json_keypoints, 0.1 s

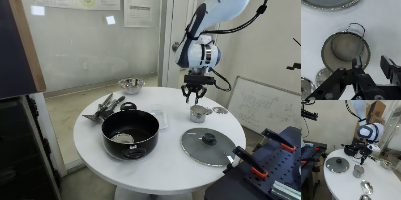R 564 -85 106, 0 0 -100, 73 68 0, 37. Camera 42 555 515, 73 -51 -45, -56 -83 3
{"arm": {"points": [565.0, -84.8, 226.1, 543.7, -103.9, 106.2, 585.1, -65.3, 106.0]}}

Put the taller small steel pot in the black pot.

{"arm": {"points": [567.9, -85.5, 224.3, 546.8, -104.6, 104.4, 587.6, -66.3, 104.2]}}
